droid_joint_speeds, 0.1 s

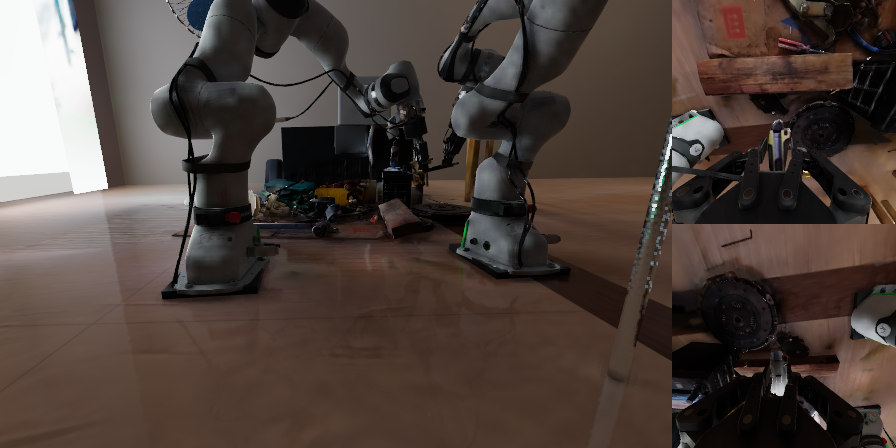R joints -7 -40 -8 -163 14 122 80, 316 -351 219, 5 28 -96, -98 20 1, 30. L joints -15 29 -48 -104 14 136 -145, 333 -278 197, -6 -27 -96, 98 -21 -1, 43. Camera -664 160 245, 97 -12 -23, -12 -99 0

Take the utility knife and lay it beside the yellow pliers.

[0.01, 0.01, 0.02, -0.01, 0.01, 0.01, 0.02, 1.00, 0.07, -0.08, -0.05, -0.04, -0.05, -0.03, 0.02, 0.37]
